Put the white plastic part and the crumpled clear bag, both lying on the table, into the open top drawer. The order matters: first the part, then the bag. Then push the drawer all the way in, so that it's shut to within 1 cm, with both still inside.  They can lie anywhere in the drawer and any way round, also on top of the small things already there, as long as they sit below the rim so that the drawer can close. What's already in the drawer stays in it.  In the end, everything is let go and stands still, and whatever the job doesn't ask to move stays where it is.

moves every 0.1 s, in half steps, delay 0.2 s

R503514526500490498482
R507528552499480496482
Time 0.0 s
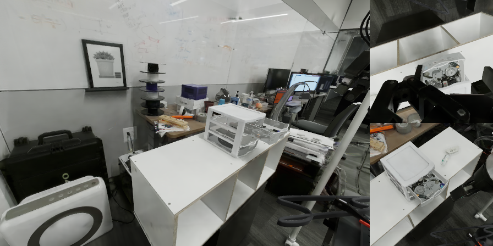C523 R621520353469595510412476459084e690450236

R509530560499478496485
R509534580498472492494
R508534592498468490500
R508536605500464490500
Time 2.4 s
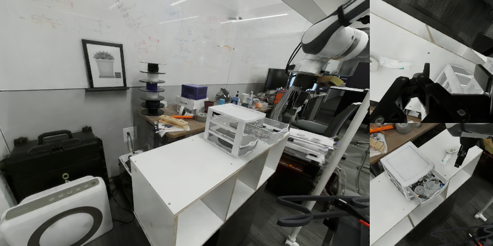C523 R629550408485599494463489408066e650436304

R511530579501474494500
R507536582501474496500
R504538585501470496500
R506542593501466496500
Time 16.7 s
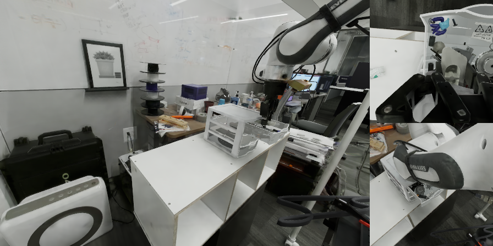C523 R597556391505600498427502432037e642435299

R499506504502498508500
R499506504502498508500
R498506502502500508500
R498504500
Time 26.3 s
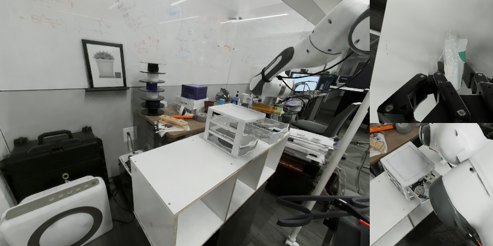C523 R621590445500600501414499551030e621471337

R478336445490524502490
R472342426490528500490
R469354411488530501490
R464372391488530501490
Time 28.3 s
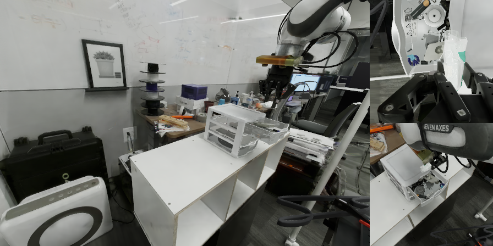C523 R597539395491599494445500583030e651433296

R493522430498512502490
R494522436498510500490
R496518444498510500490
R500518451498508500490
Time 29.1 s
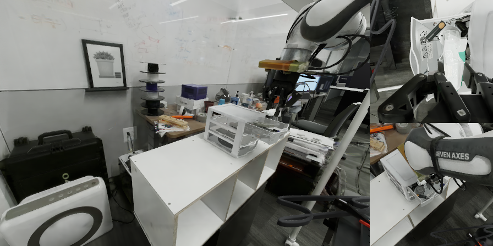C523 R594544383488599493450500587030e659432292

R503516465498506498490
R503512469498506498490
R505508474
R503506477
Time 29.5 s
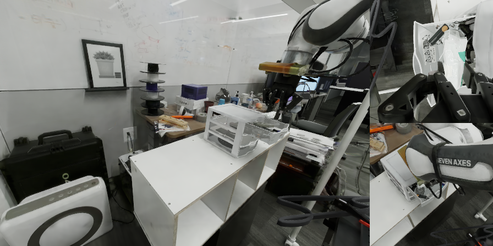C523 R594546381487599494452499588030e660432292

R503506477
R503506477
R502504479
R501502485
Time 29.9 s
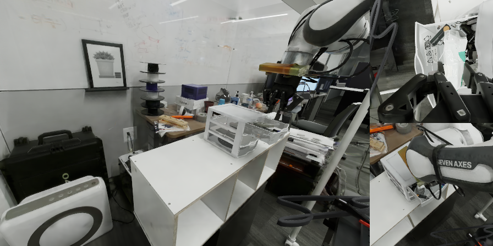C523 R594546380488599493453500588030e661432292

R498500492
hold
hold
R501500504
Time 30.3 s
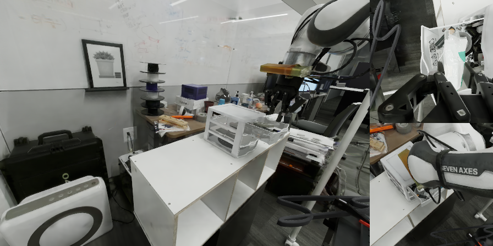C523 R594547377488599493454500589030e663432291

R503502505
R503502505
R501502504
hold
hold
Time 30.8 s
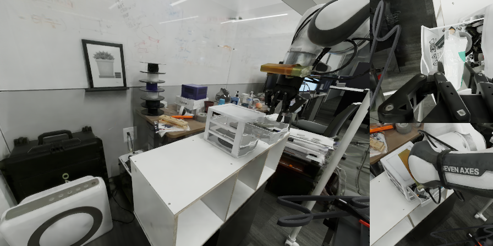C523 R595547378487599493454500589030e663432291

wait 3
R503516505
R504532507502498500490
R503532505
R500538500
R500536498
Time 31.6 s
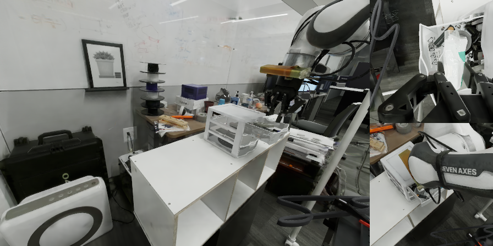C523 R595548379488599494454500589030e662432291

R497534497
R497526495497496505490
R495524495497496505490
R495522495497496505490
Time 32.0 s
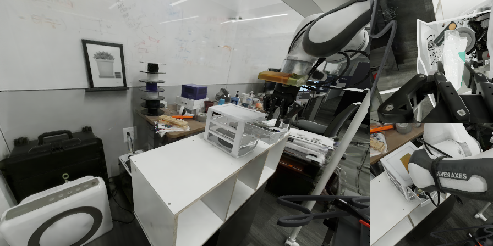C523 R595553379490599495454500589030e659432292

R495522495
R495518495
R495518495
R495520495
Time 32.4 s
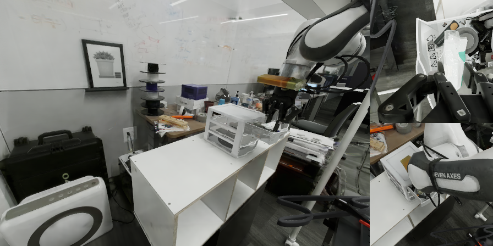C523 R595556379490599495454500589030e657432293

R495516495497498505514
R497512495497498505508
R497508495499498504508
R495506495
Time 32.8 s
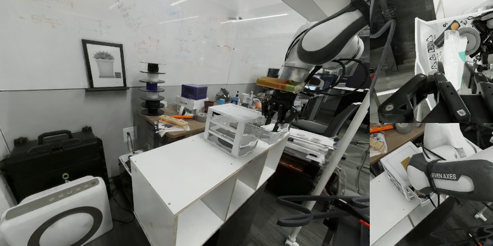C523 R595558379490599494454500589032e655433294

R494504493
R496504493
R497504495
R499502496
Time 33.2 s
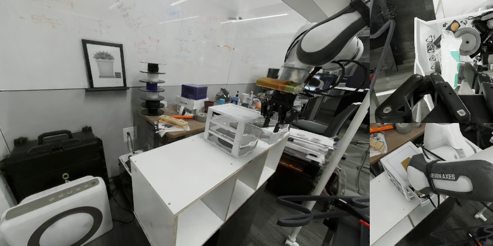C523 R595558379489599495454500589037e655433294

hold
hold
hold
hold
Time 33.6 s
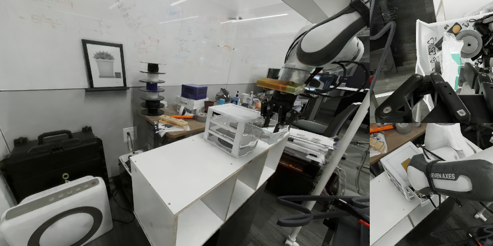C523 R595559378488599494453500588037e655433294

R502476500
R502454500
R502428500
R505408497
R521410481499498494500
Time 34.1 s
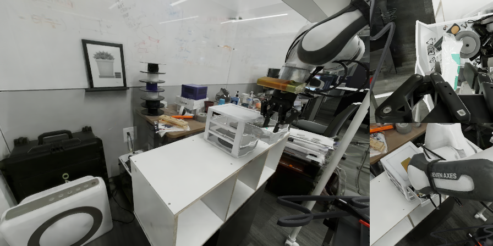C523 R594557379487599494452499588037e656432293

R538422467500494490500
R558452447501492487462
R570476434503492487462
R566492435504494489465
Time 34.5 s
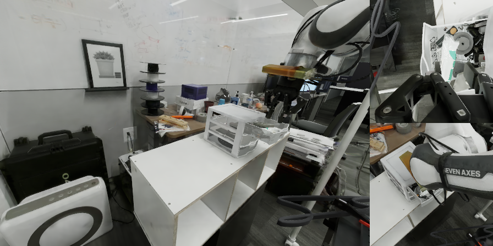C523 R596547377487599494448498586036e665432290

R567512430504494489474
R567524430504494489483
R554522446504496491491
R543532460506496491500
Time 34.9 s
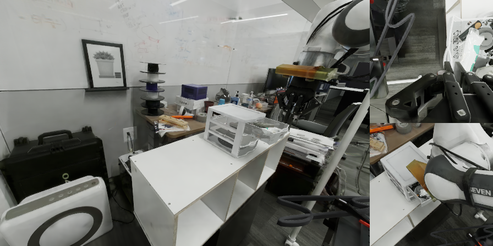C523 R604547369492600495443499582004e674433284

R531540475508494490500
R517540492510490488500
R506534507512488487500
R493520524510492490500
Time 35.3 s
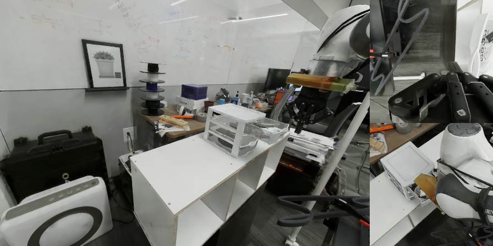C523 R609552362495600495439501579000e679434281

R485508536508496490500
R481504545506498491500
R474498551505498493500
R465496559503498493500
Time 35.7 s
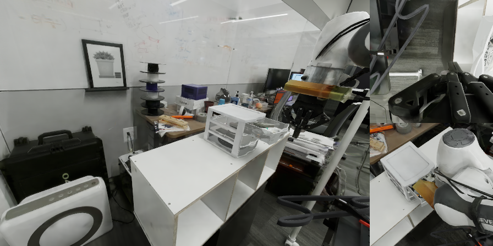C523 R608556363497600499436499577000e676433282

R460498562
R453500569501500494500
R449500576501500494500
R447500579503500493500
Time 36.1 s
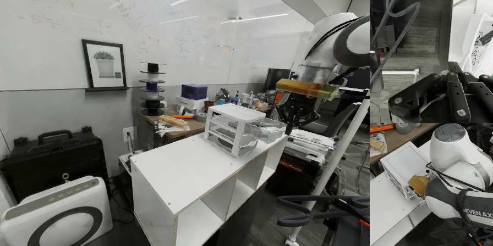C523 R604556368498600499436499577000e669432286

R451500576503500493500
R457500566503500493500
R469500554
R473498547
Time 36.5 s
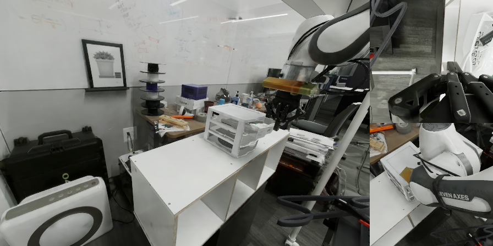C523 R597556376498600499436499577000e659432291

R478498540
R479496537
R481496535
R484496528
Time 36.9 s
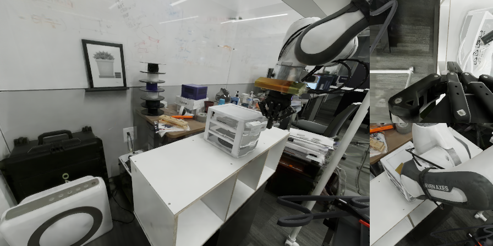C523 R594556381499600500436499577000e652433294

R484494528
R483494526
R483494526
R486494521
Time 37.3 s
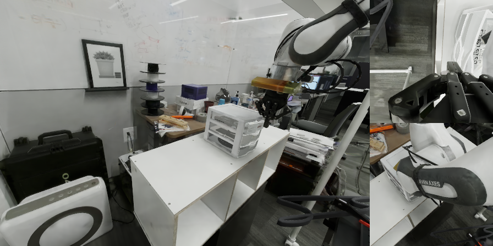C523 R592556383499600500436499577000e649433295

R490494519
R493494514
R494494511
R494494509
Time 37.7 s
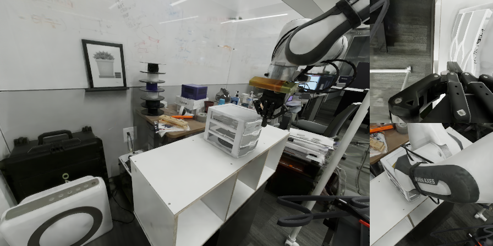C523 R591556385499600500436499577000e648433296

R494494509
R496494509
R495494507
R495496507
R495496507
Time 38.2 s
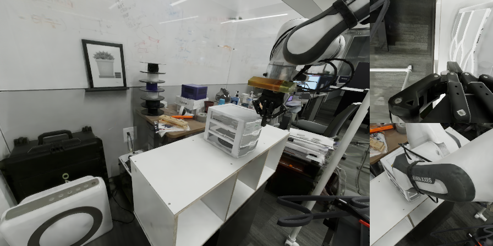C523 R591556385500600500436500577000e646434296

R497496505
hold
hold
hold
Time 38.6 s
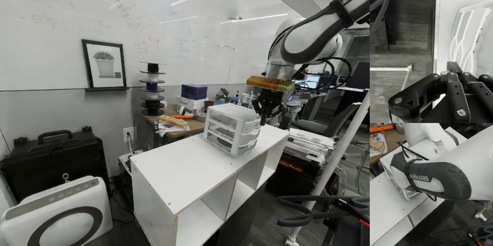C523 R591556386501600500436501577000e645434296

hold
R511496485
R525492472
R539470453500500502540
R553450433500500502540
R559422422498502500540
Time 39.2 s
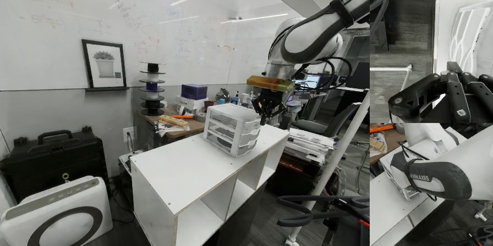C523 R591555387501600500435500576001e647434296

R559402420498502502540
R545424435498502502540
R534454450500502502540
R527488462500504498540
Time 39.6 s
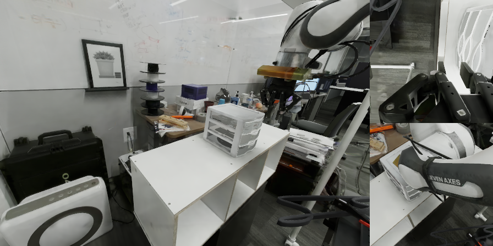C523 R596544381500600500435500576031e658432291

R524508468501504496540
R521516475501504494532
R522514477501502494524
R517508482501502496516
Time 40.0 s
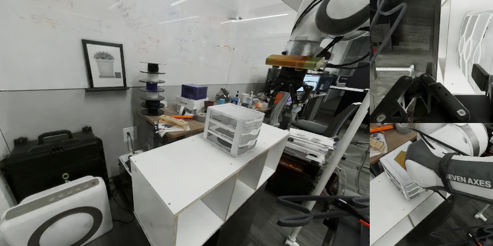C523 R597539378498600500435499576064e666432288

R512502487502502500508
R507498494
R502496498
hold
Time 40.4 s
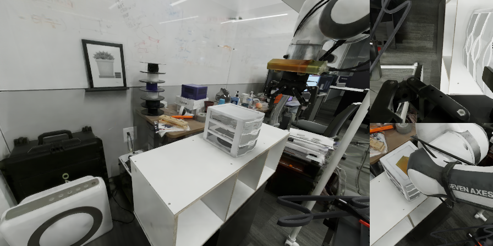C523 R600541376501600500436501577084e667432287

R497500503
R497502505
R497504505
R497504505
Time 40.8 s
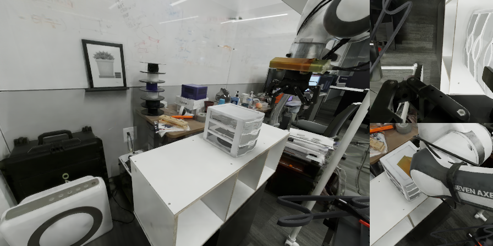C523 R600540375500600500436500577084e669432286

R497504505
R497504505
R497504505
R497504505
R498502502
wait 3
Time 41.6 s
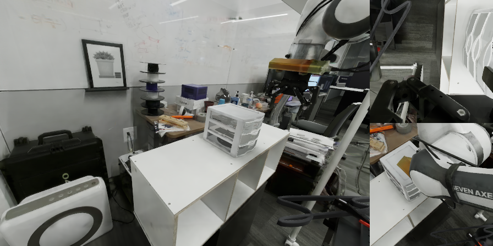C523 R600541375500600500436500577084e668432286

hold
hold
hold
hold
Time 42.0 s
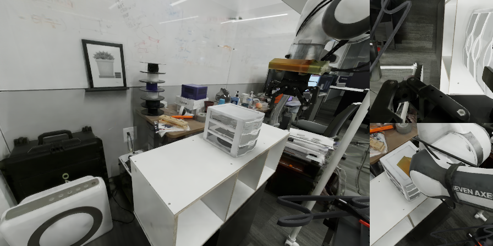C523 R600541375500600500436500577084e668432286

hold
hold
hold
hold
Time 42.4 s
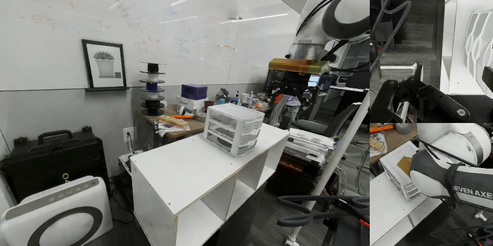C523 R600541375500600500436500577084e668432286

hold
hold
hold
hold
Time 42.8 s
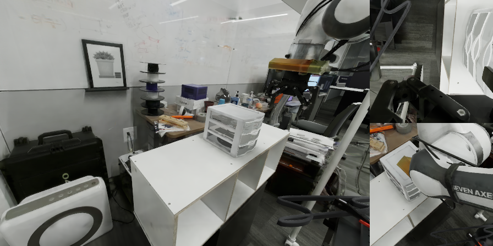C523 R600541376500600501436500577084e668432286

done
